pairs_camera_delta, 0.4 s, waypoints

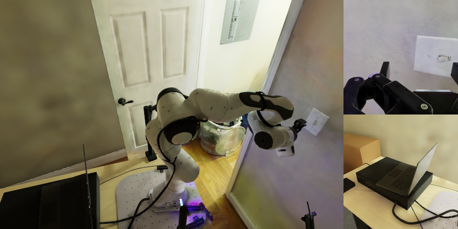R 616 87 967, 79 -3 62, 31 -84 -44, 84. Camera 1000, 0 -76 -65

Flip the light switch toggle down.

position x=+1 y=-2 z=-2 rotation rx=+0.2 ry=+0.1 rz=-0.4 grip=-1
